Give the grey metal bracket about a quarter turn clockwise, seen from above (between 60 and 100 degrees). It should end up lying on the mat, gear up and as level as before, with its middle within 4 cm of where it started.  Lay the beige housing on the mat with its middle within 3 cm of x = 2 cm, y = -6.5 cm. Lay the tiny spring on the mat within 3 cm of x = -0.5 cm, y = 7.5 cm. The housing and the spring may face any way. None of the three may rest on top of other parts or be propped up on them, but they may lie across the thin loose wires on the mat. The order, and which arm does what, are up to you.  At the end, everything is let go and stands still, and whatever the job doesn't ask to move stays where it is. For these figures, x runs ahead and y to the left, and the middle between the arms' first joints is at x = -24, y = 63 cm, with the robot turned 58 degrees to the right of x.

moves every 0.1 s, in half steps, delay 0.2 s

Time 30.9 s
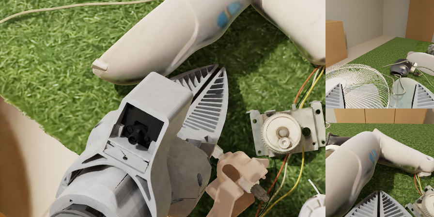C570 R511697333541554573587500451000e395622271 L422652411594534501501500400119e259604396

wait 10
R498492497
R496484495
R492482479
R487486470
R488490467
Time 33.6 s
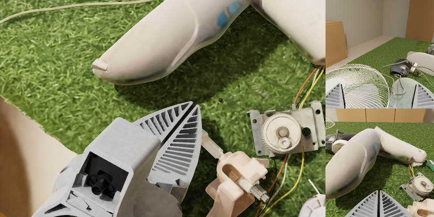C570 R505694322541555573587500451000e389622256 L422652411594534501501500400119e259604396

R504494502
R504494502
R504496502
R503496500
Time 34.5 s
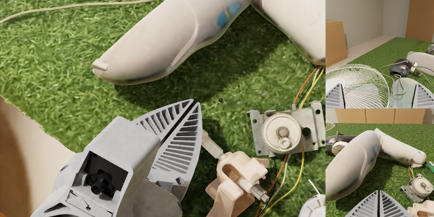C570 R505694322541555573587500451000e388621255 L422652411594534501501500400119e259604396

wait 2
R494494492498506501500
R486488485495514504500
R470490470489522508500
R461488461488526511500
R448496467488524511500
R436506475489520508500
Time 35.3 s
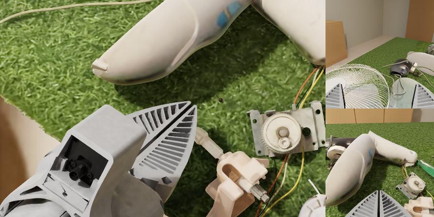C570 R504689319549558565580500440000e382619245 L422652411594534501501500400119e259604396

R432520493492510506500
R438530504
R450526507
R466518505
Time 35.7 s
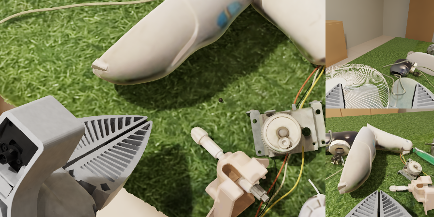C570 R493689316553564556573500431000e373616236 L422652411594534501501500400119e259604396

R476516508
R480518510
R482518509e487514502
R485514506e490514503
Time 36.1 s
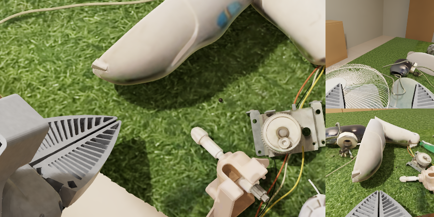C570 R487692318553564556573500431000e369616234 L422652411594534501501500400119e259604396

R486520508
R490520507
R495516506
R495516504
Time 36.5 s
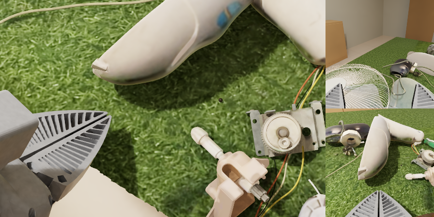C570 R485694320553564556573501431000e367618234 L422652411594534501501500400119e259604396

R495516504
R495514504
R496510501
R497508500
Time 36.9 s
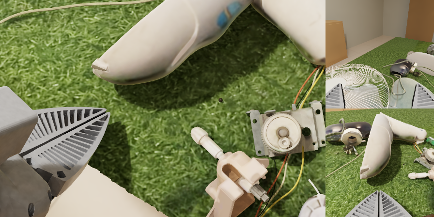C570 R485696321553564556572501431000e367619235 L422652411594534501501500400119e259604396

R499508498
R499508498
R496506498
R497504500
hold
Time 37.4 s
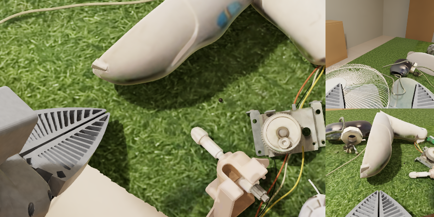C570 R485696321553564556573500431000e367619235 L422652411594534501501500400119e259604396

hold
hold
R500500500500500500520
R500500500500500500520
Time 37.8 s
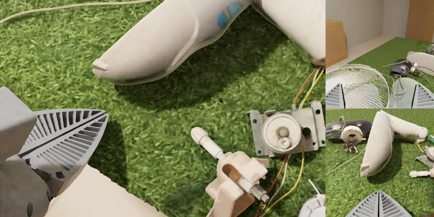C570 R484697321553564556573500431000e367619235 L422652411594534501501500400119e259604396

R500500500500500500513
hold
hold
hold
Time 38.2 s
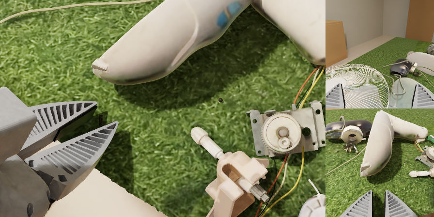C570 R484697321553564556573500431019e367619235 L422652411594534501501500400119e259604396

hold
R493482488
R485462476
R474442455501502502514
R463438437501502502514
R467452442498500501514
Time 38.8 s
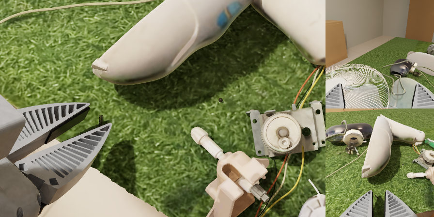C570 R482691318553564556573500431023e365616232 L422652411594534501501500400119e259604396

R475464456498500501509
R486478478
R496490491e490500497
R498496501e494508502
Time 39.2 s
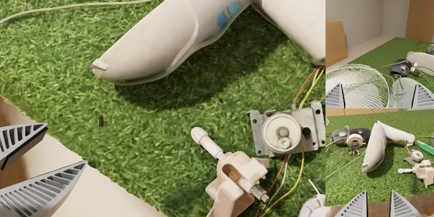C570 R477683308553565555573500431039e359607225 L422652411594534501501500400119e259604396

R490512503
R494506499
hold
hold
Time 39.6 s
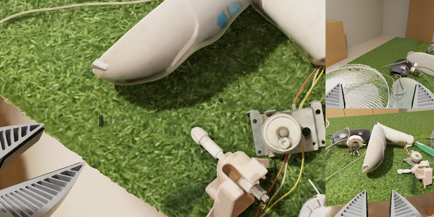C570 R476682308553564556573500431039e358607224 L422652411594534501501500400119e259604396

hold
hold
hold
hold
hold
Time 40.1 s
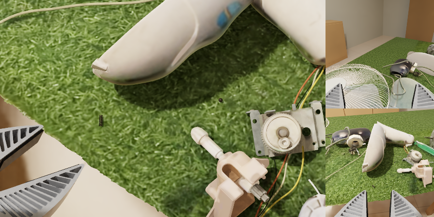C570 R476682308553564556572500431039e358607224 L422652411594534501501500400119e259604396

hold
hold
hold
hold
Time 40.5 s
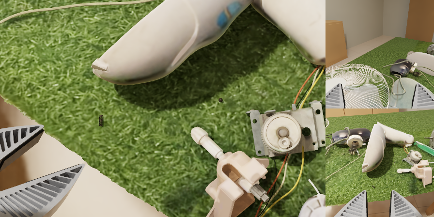C570 R477682308553564556572500431039e358607224 L422652411594534501501500400119e259604396

hold
hold
hold
hold
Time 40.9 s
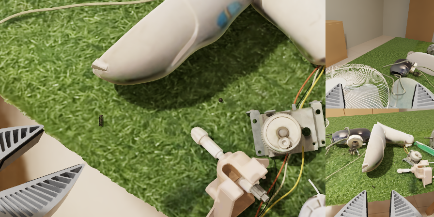C570 R477682308553564556572500431039e358607224 L422652411594534501501500400119e259604396

hold
hold
hold
hold
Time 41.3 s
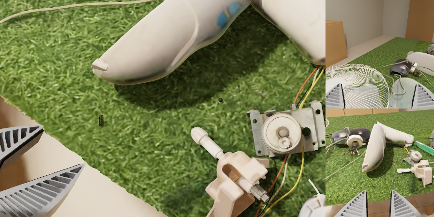C570 R476682308553564556572500431039e358607224 L422652411594534501501500400119e259604396

done
